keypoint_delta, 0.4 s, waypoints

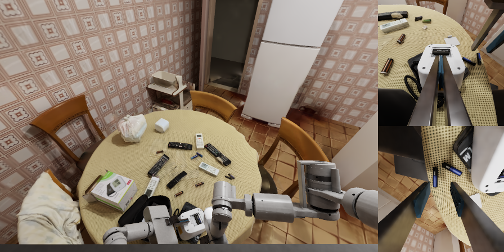R 95 833 184, 0 100 -1, -25 1 97, 34. L -17 802 261, 72 60 33, 41 0 -91, 0. Base. Camera 879, 0 66 75, 100 0 0

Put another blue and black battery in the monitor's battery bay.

R493526485497501511505500495 L500500500500500500500500500 B500500500
